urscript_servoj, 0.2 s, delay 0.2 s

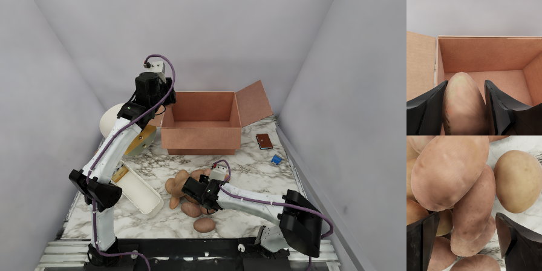R joints 59 86 54 -47 38 74, 209 -108 89, 59 -18 -78, -33 -94 -4, 71. L joints -28 121 137 -30 -17 -13, 547 63 391, 96 -18 -23, -15 -98 14, 45. Camera -59 -59 851, 62 -3 -78, -5 -100 0
servoj([1.0293, 1.4958, 0.9493, -0.8261, 0.6585, 1.2990]) # right
rq_move(59) # right
servoj([-0.4948, 2.1051, 2.3933, -0.5270, -0.2946, -0.2305]) # left
rq_move(132) # left

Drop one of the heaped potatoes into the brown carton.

servoj([1.0160, 1.5248, 0.8619, -0.6998, 0.6761, 1.2949]) # right
rq_move(61) # right
servoj([-0.5056, 2.2605, 2.4248, -0.3346, -0.2673, -0.1697]) # left
rq_move(255) # left
